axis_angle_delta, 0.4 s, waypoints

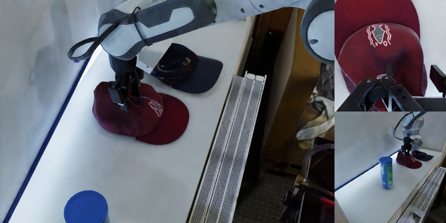R 682 -141 105, -10 12 -99, 4 99 11, 58. Camera 349 439 848, 24 -60 -77, -93 -37 0

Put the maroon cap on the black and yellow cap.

position: 0.0 0.3 -1.1; rotation: -0.70 -0.66 -0.27 1.9; gripper: 5.7
